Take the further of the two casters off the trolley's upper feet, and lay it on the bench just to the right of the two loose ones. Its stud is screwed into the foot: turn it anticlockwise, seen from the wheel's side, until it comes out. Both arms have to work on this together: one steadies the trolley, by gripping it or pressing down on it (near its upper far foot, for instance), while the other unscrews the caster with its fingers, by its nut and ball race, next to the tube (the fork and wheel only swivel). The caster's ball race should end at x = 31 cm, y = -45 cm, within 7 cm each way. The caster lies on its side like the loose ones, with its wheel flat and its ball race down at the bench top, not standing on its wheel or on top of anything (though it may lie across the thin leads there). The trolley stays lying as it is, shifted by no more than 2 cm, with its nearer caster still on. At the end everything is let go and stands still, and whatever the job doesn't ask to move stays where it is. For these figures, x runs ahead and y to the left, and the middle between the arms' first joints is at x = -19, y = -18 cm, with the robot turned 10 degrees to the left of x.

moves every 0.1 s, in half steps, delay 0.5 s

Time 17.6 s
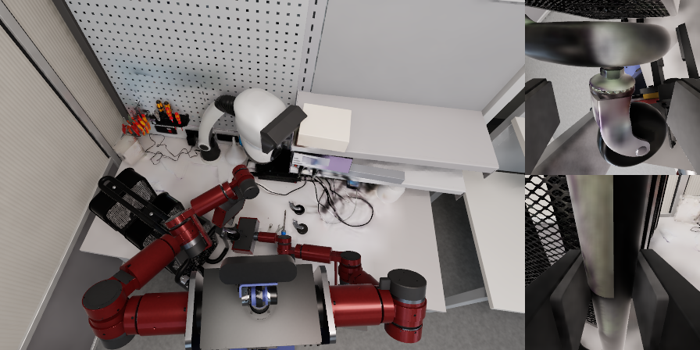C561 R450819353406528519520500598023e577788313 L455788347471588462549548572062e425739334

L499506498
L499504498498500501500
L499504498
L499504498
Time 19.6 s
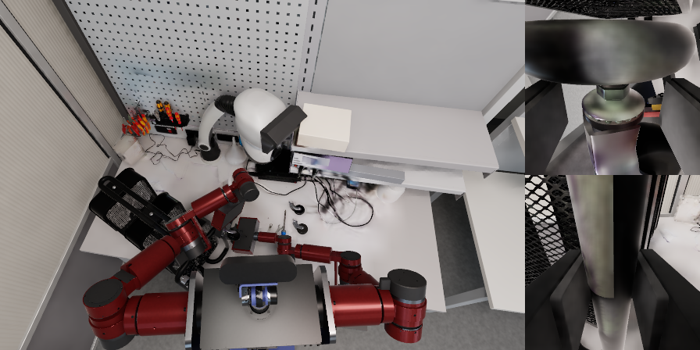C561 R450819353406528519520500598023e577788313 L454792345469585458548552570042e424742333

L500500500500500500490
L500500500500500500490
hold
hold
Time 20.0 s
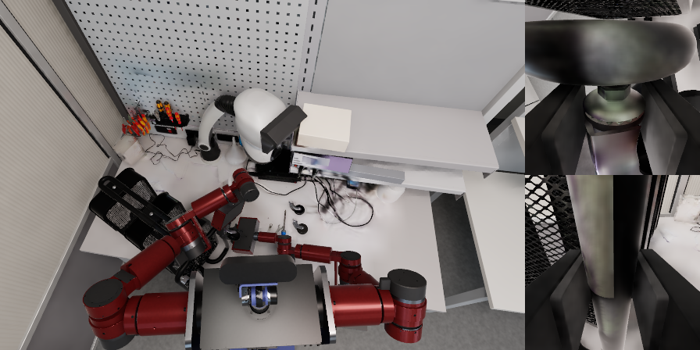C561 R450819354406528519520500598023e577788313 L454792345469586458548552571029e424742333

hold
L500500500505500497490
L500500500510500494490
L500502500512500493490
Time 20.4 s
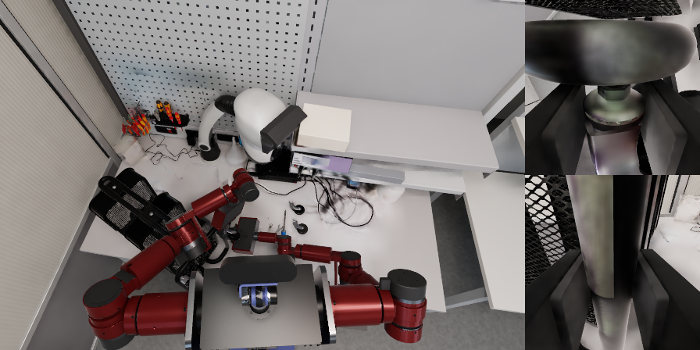C561 R450819354406528519520500598023e577788313 L454792345469586458548552571029e423743333

L500502500513500491490
L500500500511500490490
L502500500510500492490
L502502500512500493490
L500502500512502493490
L500500500510502492490
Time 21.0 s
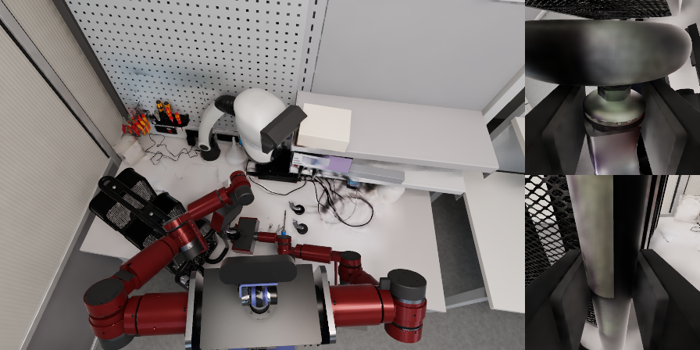C561 R450819354406528519520500598023e578788313 L454792345474590466551543575029e420748334

L502500500511500490490
L502500500511500490490
L500500500510500492490
L500500500512500493490
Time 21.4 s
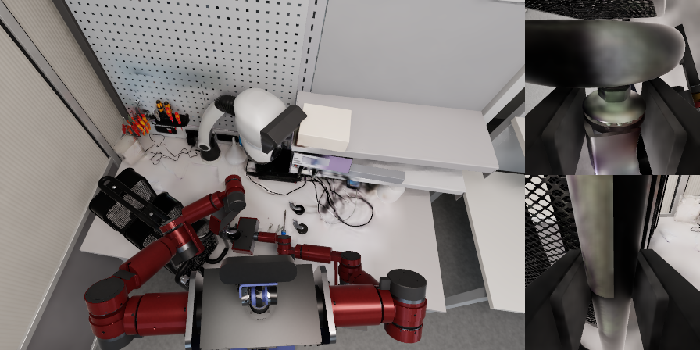C561 R450819354406528519520500598023e578788313 L454792346479594474553533578029e415752334

L502500500512500493490e494526490
L502500500510500492490e497526489
L502500500511502490490
L500500500508500494490
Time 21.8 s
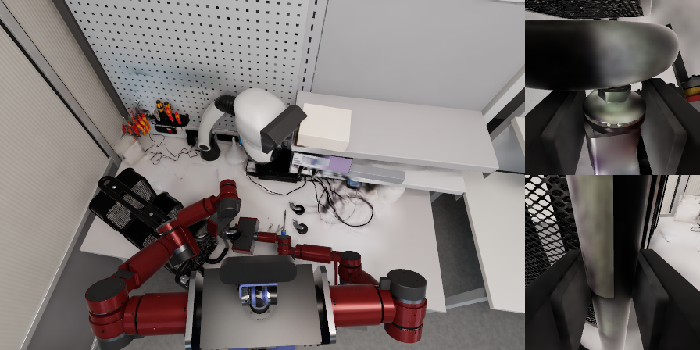C561 R450819354406528519520500598023e578788313 L454792346485597481555524580029e412756334

hold
hold
hold
hold
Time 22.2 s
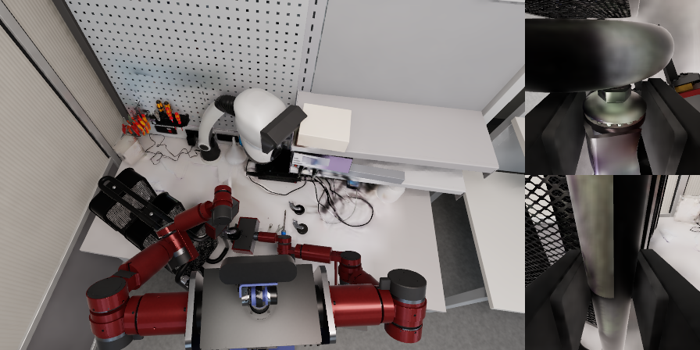C561 R450819354406528519520500598023e578788313 L454792346490599490557514581029e411760333

L500500500500500500514
hold
L500500500500500500493
L500500500500500500487
hold
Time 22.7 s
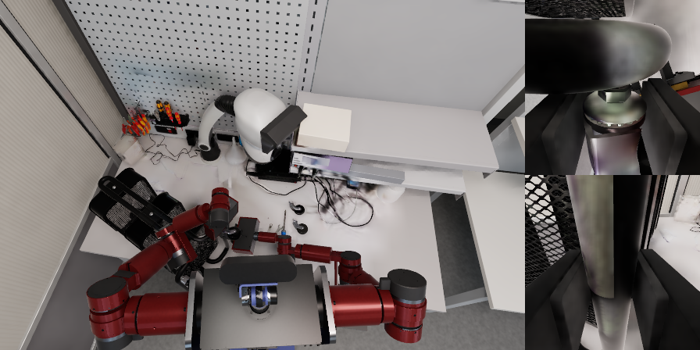C561 R450819354406528519520500598023e578788313 L454792346491599491556512582029e410761332

hold
hold
hold
hold
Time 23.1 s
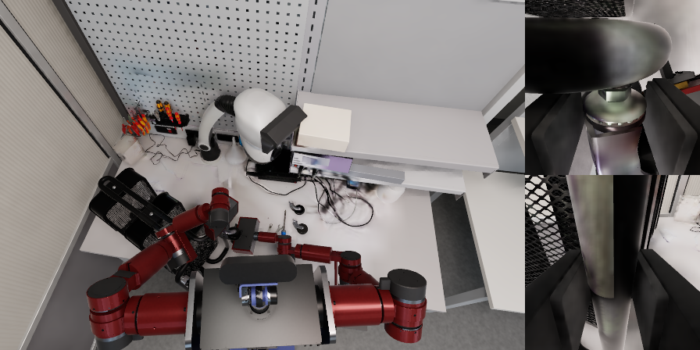C561 R450819354406528519520500598023e578788313 L454792346491599491556512582031e410761332

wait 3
L500500500492500506500
L500500498485500511500
L500498498483500512500
L500498498481500512500
L500496500483500512500
L500496500483500512500
L500498498483500512500
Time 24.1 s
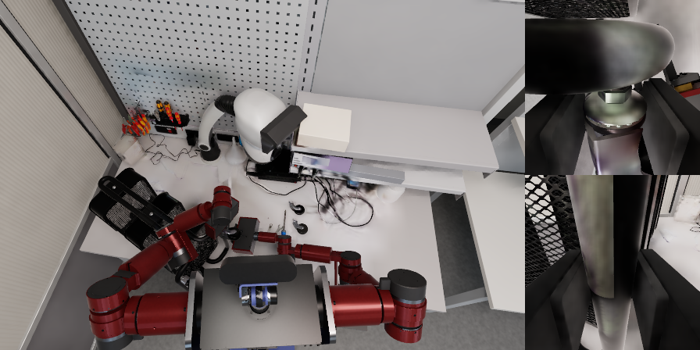C561 R450819354406528519520500598023e578788313 L454792346487598485556519581030e412759333

L500498498483498512500
L500498498483498512500
L500496498483500512500
L502496500490500508500
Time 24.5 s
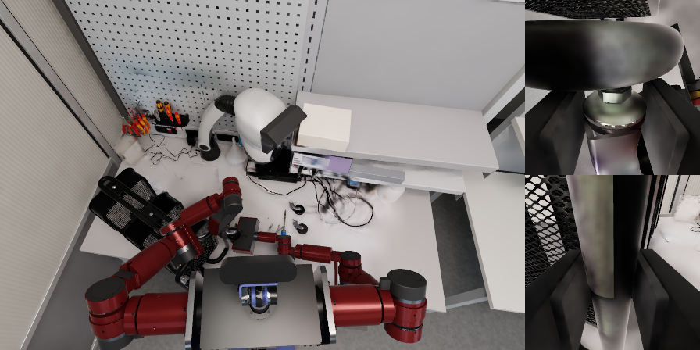C561 R450819354406528519520500598023e578788313 L454792345478593472553536577030e417752333

L502496500
L500500500500500500490
L500500500500500500490
L500500500500500500481
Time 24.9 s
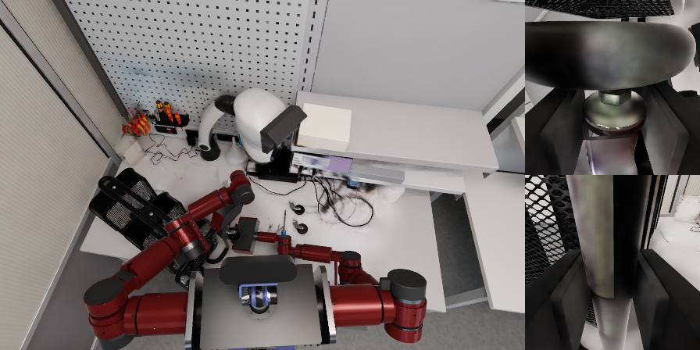C561 R450819354406528519520500598023e578788313 L453792345470586459549551571030e422746333

L500500500500500500490
L500500500500500500490
L500500500500500500490
hold
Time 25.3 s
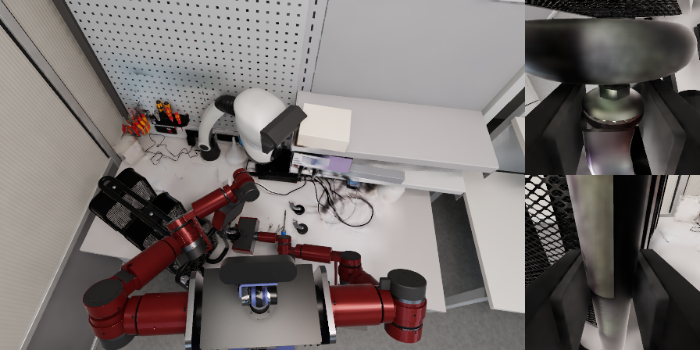C561 R450819354406528519520500598023e578788313 L454792345469586459548552571029e425743333

L500500500505500497490
L500500500510500494490
L500502500510502492490
L500502500513502491490
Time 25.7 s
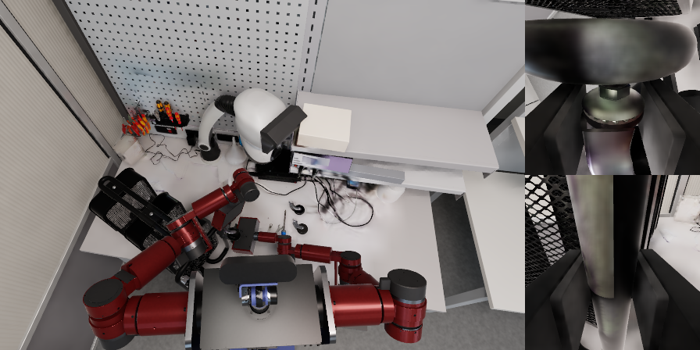C561 R450819354406528519520500598023e578788313 L454792345469586458548552571029e424743333

L500502500513500491490
L500502500513500491490
L500500500513500491490
L500500500512500493490
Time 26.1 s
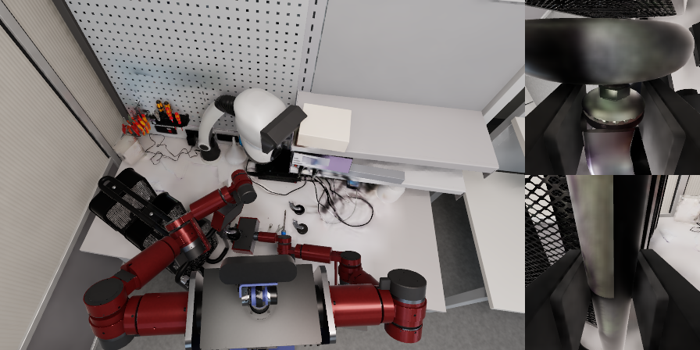C561 R450819354406528519520500598023e578788313 L454792345472589463550546573029e422747333

L500500500512500493490
L500500500511500490490
L500500500511500490490
L500500500513500491490
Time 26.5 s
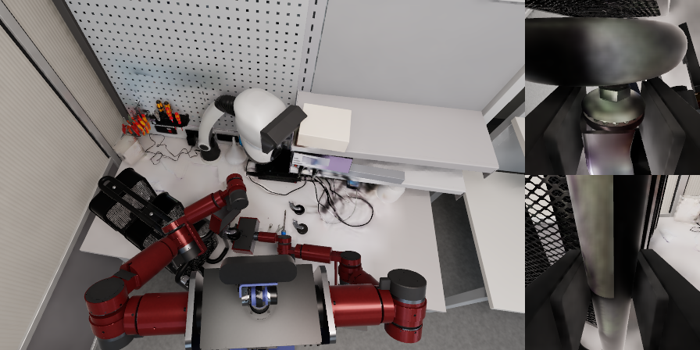C561 R450819354406528519520500598023e578788313 L454792345478593471553536577029e417752333

L500500500513502491490
L500500500512502493490
L500500500512500493490
L500500500513500491490
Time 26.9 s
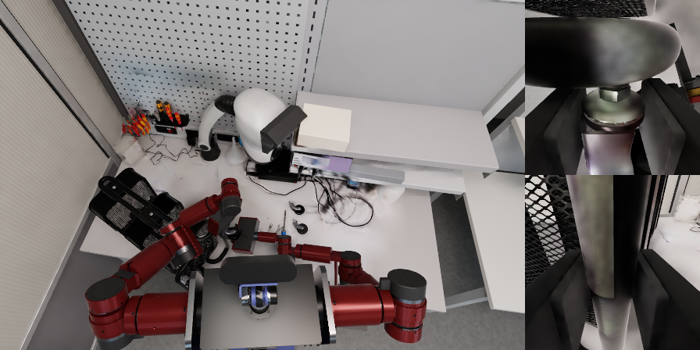C561 R450819354406528519520500598023e578788313 L454792346483596479555527579029e414756333

L500500500508500494490
hold
hold
hold
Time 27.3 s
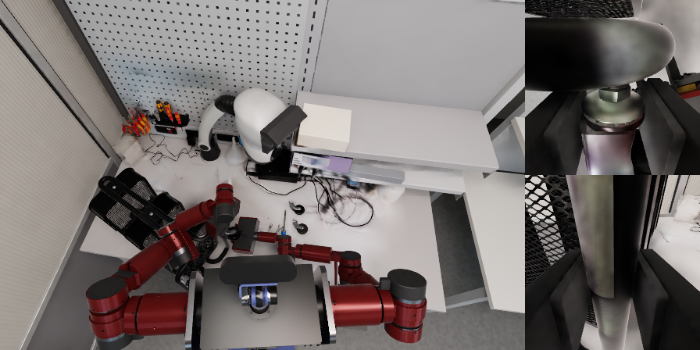C561 R450819354406528519520500598023e578788313 L454792346488599488556517581029e411759333

L500498498500500498514
hold
L499500498500500500493
L499500498500500500488
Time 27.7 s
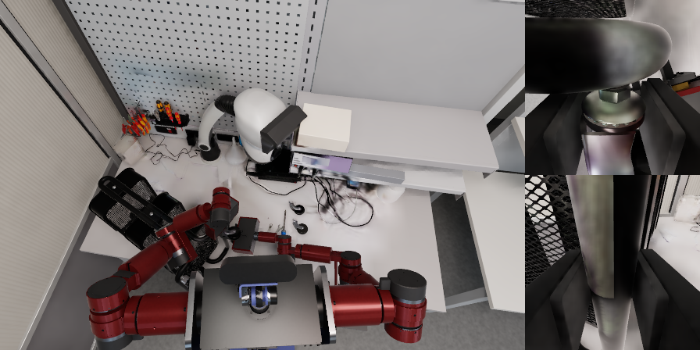C561 R450819354406528519520500598023e578788313 L454792346490599491557513581029e410760332

hold
hold
hold
hold
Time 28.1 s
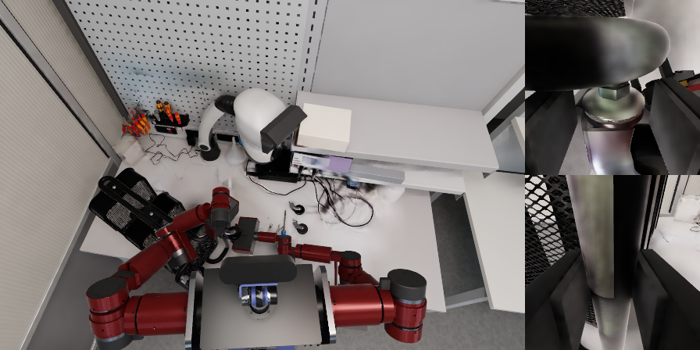C561 R450819354406528519520500598023e578788313 L454792346491599491557513581033e410761332

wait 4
L500500500492500506500
L498500500485500511500
L500498500483500512500
L500498500483500512500
L502496499483500512500
L502496499483498512500
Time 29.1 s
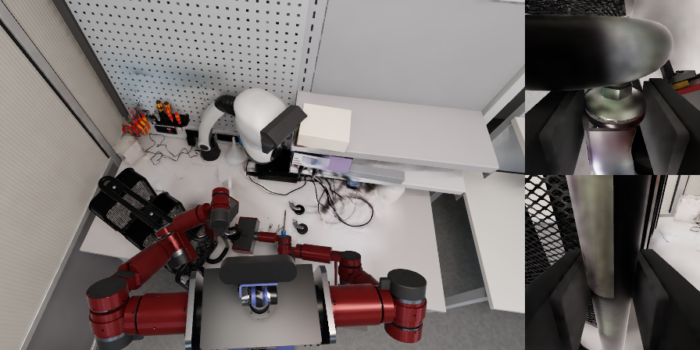C561 R450819354406528519520500598023e578788313 L454792346489599488556516581030e411759333

L502496500483498512500
L500498500483500512500
L500496498483500510500
L502496499483500512500
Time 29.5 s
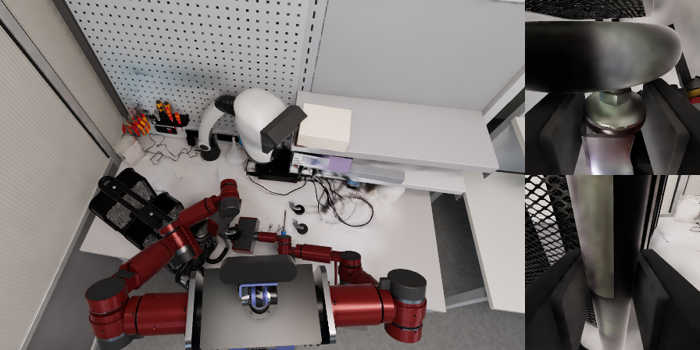C561 R450819354406528519520500598023e578788313 L454792345480595475554532578030e416754333

L502496499492500508500
L502496499
L500500500500500498490
L500500500500500500490
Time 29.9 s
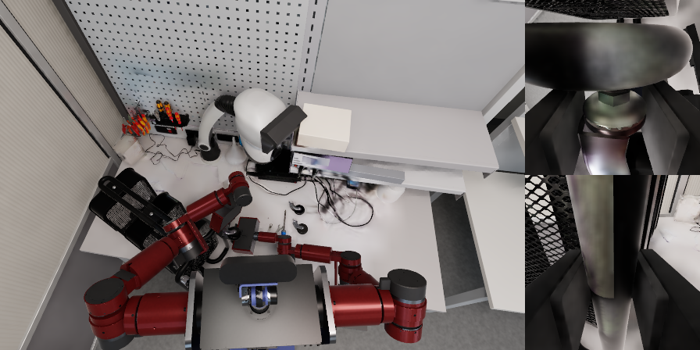C561 R450819354406528519520500598023e578788313 L453792345472588462550547573030e421747333

L500500500500500500481
L500500500500502500490
L500500502500500500490
L500500500500500500490
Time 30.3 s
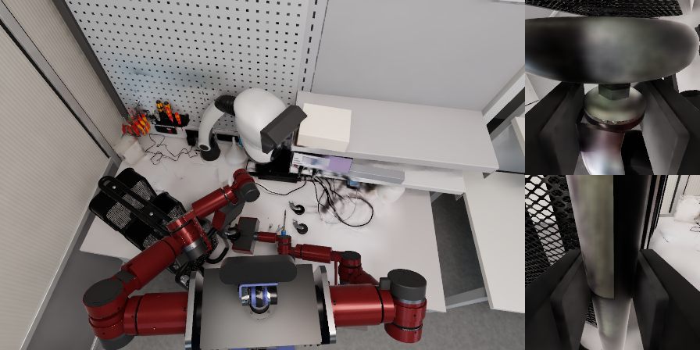C561 R450819354406528519520500598023e578788313 L454792345469586459548551571030e425743333

hold
L500500502505500497490
L500500502510500492490
L500502500511502490490
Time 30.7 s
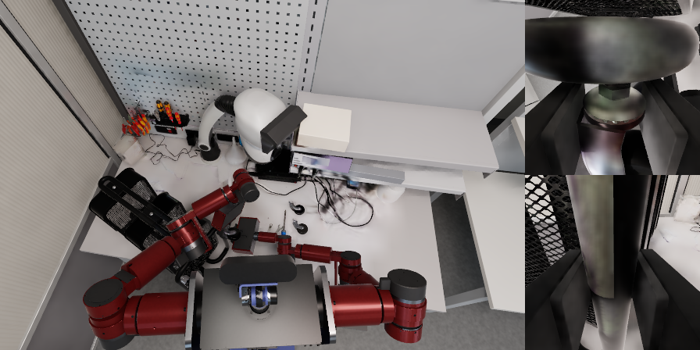C561 R450819354406528519520500598023e578788313 L454792345469586459548552571030e424743333

L500502500510500492490
L500502502512500493490
L500502502512502493490
L500500500510502492490
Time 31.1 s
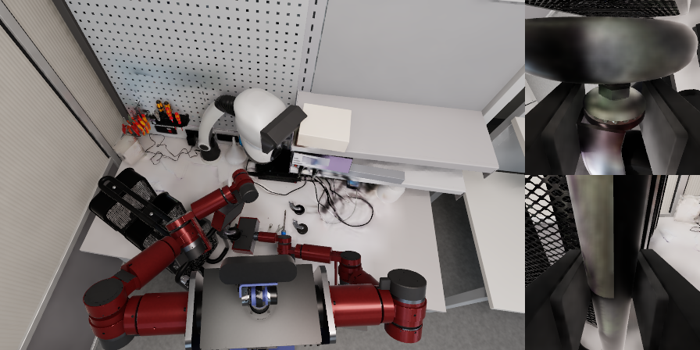C561 R450819354406528519520500598023e578788313 L454792345471588462549548573030e423745333

L500500500510500492490
L501500502512500493490
L501500502512500493490
L500500500511500490490
